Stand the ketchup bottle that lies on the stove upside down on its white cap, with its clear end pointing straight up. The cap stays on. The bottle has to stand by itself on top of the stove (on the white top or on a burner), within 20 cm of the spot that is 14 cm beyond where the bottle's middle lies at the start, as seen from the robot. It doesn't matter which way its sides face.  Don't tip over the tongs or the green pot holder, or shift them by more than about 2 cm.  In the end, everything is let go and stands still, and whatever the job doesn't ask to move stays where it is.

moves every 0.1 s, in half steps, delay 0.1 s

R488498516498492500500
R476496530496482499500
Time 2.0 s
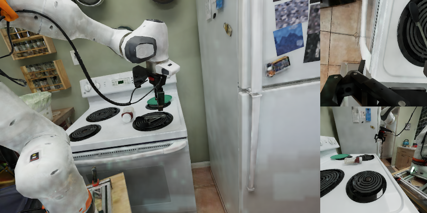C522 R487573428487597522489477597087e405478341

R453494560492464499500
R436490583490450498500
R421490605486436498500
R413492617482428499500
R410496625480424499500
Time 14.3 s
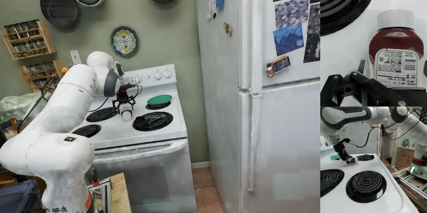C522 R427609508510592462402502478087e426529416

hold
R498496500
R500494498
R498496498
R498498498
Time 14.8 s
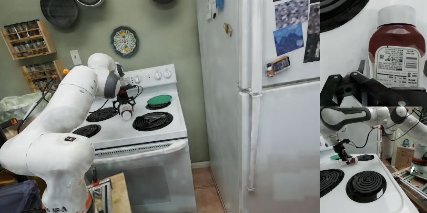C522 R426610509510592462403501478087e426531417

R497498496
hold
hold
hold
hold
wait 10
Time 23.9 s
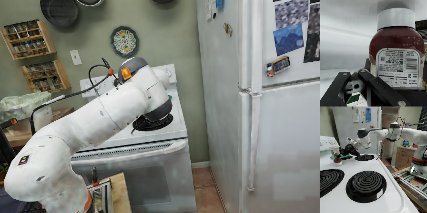C522 R420593534437539567427499431072e482538383

R503518504
R503514504
R503512504
R503510506
R503510506
R503510506
R503510506
R503510506
R503510506
R503510506
R503508506
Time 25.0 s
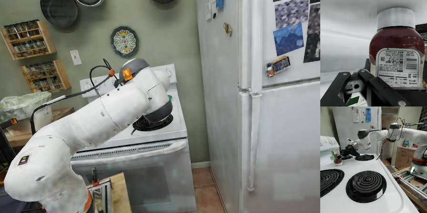C522 R420595534436539567428500431072e482539384

R500500500
R500500500
hold
hold
R500500498500500500515
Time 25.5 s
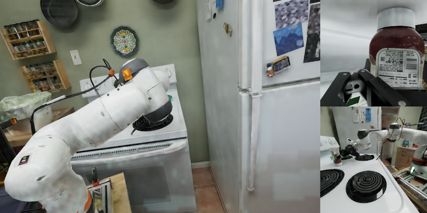C522 R420595534437539567427500431072e482539384

R500500498500500500515
R500500498500500500515
R500496498500500500509
R498490498
R496488499
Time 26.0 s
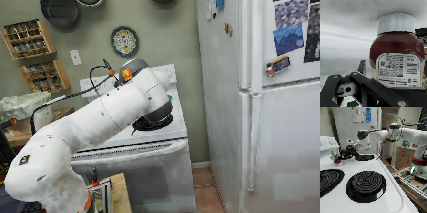C522 R421596534437540567427500432087e482539384

R496488499
R496488499
R498490498
R500494498
hold
hold
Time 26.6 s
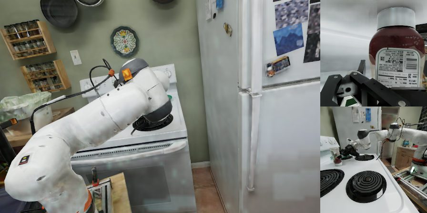C522 R420595534437539567427500431087e482539384

R501500496
R503500495
R503500493
R512494486
R519490477
R534478458
R546470442
R554464429
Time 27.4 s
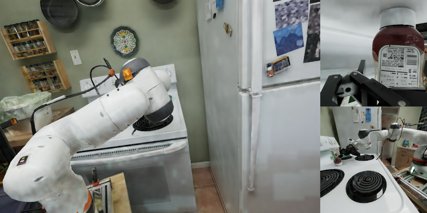C522 R424593533438539568426500433087e484538381

R556462418
R547468424496494501500
R536474434496494501500
R517484455496494501500
R502492471498494500500
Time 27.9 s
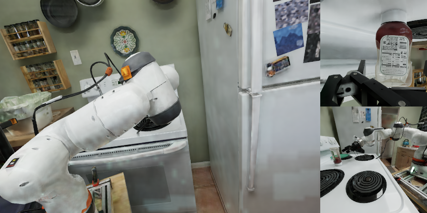C522 R435587522438538569426500433087e488534368

R492496485498494500500
R489496492
R491496493
R493494495
R495494497
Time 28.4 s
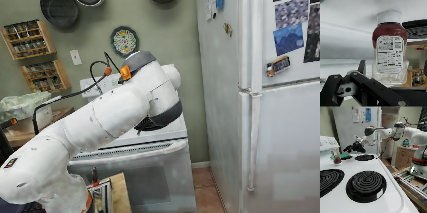C522 R435587519437538568427500432087e489534366

R500496498
R504498499
R504498499
R504498501
hold
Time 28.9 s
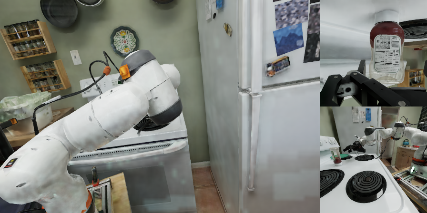C522 R434586519436539567428500431087e489533365

hold
hold
hold
hold
hold
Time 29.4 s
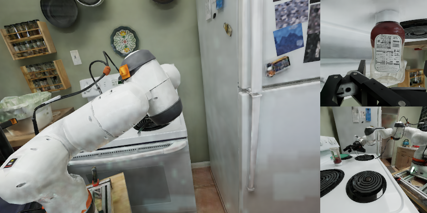C522 R435586519436539567428500431087e489533365

hold
hold
hold
hold
hold
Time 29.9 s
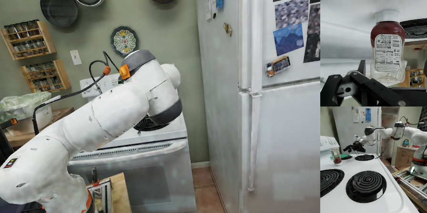C522 R435586519436539567428500431087e489533365

hold
hold
hold
hold
hold
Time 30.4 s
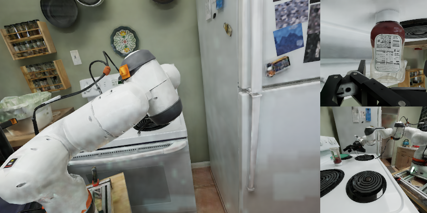C522 R434586519436539567428500431087e489533365

done
